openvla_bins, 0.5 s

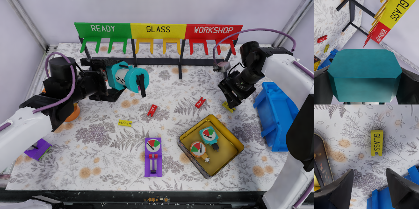R 297 -13 739, -16 35 92, 76 -56 34, 52. L -121 -96 614, 48 -43 77, -12 -90 -43, 82. Camera 708, 1 -50 -87

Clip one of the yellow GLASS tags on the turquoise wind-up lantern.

130 127 131 128 126 127 133 128 128 128 128 128 128 105
